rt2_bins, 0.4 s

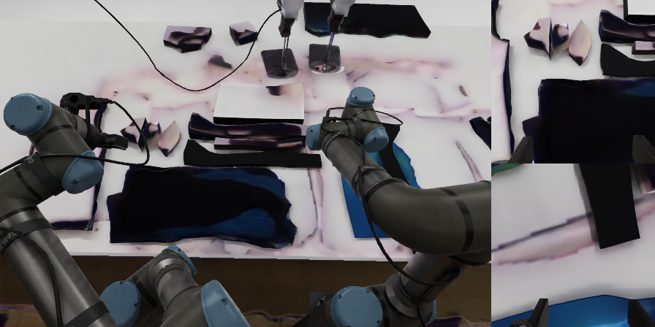R 541 -359 136, 0 0 -100, 96 -28 0, 73. L 376 366 407, 45 -3 -89, -1 -100 2, 88. Camera -122 -23 1083, 55 1 -83, 2 -100 0

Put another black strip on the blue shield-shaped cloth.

0 170 171 97 127 127 160 43 128 128 128 128 128 128 0
